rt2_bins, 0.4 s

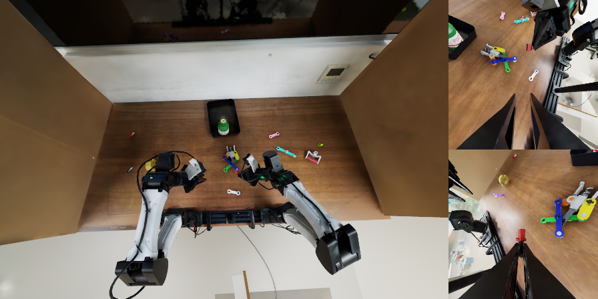R 192 -52 142, 16 78 -61, 63 -55 -54, 8. L 173 125 202, 15 -70 -70, -88 -42 23, 22. Camera 28 26 910, 37 0 -93, -4 -100 -1

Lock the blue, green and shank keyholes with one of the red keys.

0 128 154 132 144 92 169 255 128 128 128 128 128 128 195
